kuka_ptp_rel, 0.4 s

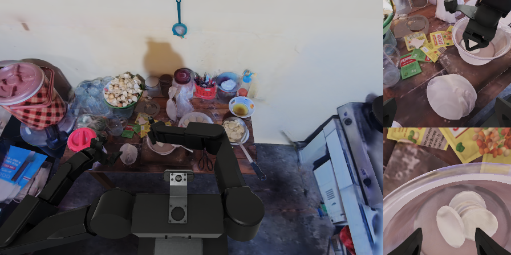R joints -69 -8 99 -64 -87 -44 61, 467 139 77, 14 9 -99, 50 -86 -1, 53. L joints -28 -69 15 118 67 -16 -32, 341 331 228, 66 -49 -57, -59 -80 0, 99. Camera -131 -30 1219, 51 -1 -86, 1 -100 1

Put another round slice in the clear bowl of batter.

R: PTP_REL {A1 0.09, A2 -0.01, A3 -0.07, A4 0.02, A5 0.11, A6 -0.01, A7 0.03}
R: GRIP(54.1)
